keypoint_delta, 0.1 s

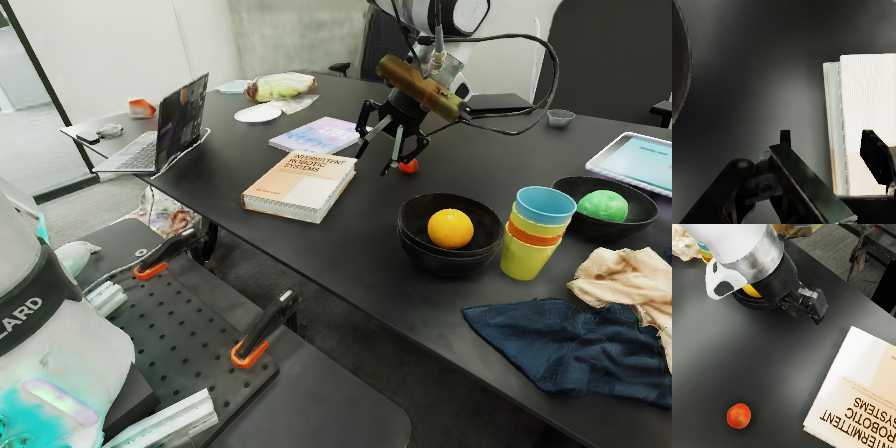R 63 282 590, -48 88 -2, -80 -43 42, 56. Camera 405, -1 59 81, 100 2 0

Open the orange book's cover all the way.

R509524533441481515453439500
